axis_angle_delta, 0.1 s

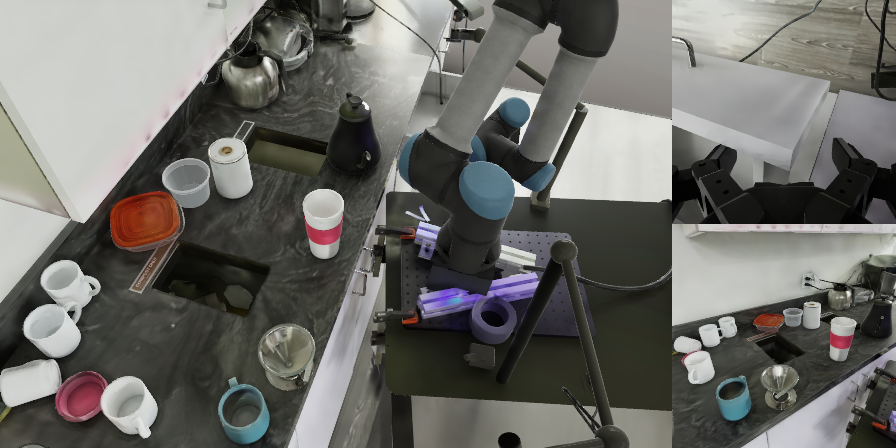R 46 -411 -73, 27 -35 -90, -9 92 -39, 85. Camera 62 809 1018, 20 -60 -78, -95 -32 0

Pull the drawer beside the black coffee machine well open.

position: -1.2 -0.1 0.1; rotation: -0.10 0.88 -0.46 1.1
